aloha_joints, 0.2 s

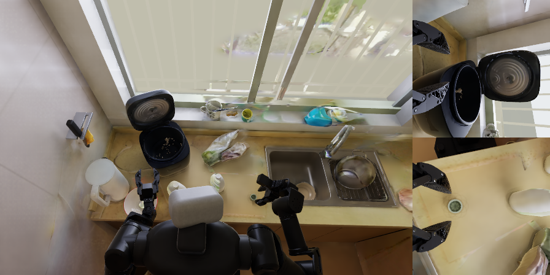R joints 15 -40 -11 -124 27 37 88, 333 -326 54, 15 37 -92, 93 -36 1, 60. L joints 37 14 -4 -156 8 37 29, 396 269 221, 95 23 -21, 20 -97 -15, 59. Camera -91 -36 1322, 53 1 -85, 3 -100 1
[0.646, 0.253, -0.073, -2.715, 0.136, 0.645, 0.510, 0.64, 0.257, -0.695, -0.186, -2.169, 0.468, 0.652, 1.542, 0.65]

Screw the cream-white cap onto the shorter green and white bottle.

[0.534, 0.284, -0.059, -2.732, 0.269, 0.759, 0.460, 0.63, 0.254, -0.714, -0.116, -2.131, 0.431, 0.654, 1.451, 0.65]
